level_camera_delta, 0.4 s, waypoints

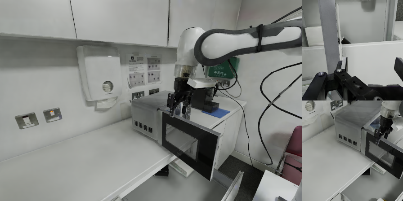R 119 232 502, -10 100 -2, -80 -9 -59, 76. Camera 534, 0 31 95, 100 1 0

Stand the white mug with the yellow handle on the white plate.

R484541445506498484512
